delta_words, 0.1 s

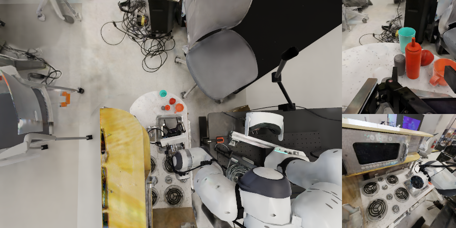R -5 974 24, -20 41 89, 98 -1 22, 70. Camera 1078, 0 100 6, 100 0 0

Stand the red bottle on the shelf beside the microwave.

R left 7 down 10 away 29 tipaway 0 open 1
